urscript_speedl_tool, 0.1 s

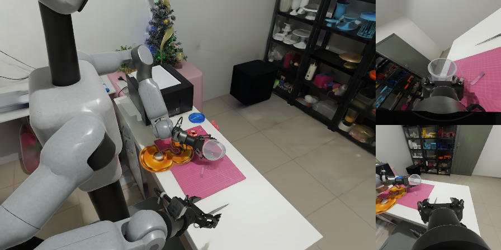R 75 738 448, 57 58 58, 72 -1 -69, 89. L 142 845 816, 93 34 -16, -36 71 -60, 82. Camera 926, 0 64 77, 100 0 0

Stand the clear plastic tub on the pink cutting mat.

speedl(in_tool([0.000, 0.000, 0.000, 0.00, 0.00, 0.00]), a=5) # right
rq_move(0) # right
speedl(in_tool([-0.075, 0.003, -0.025, -0.10, -0.20, -0.58]), a=5) # left
rq_move(41) # left
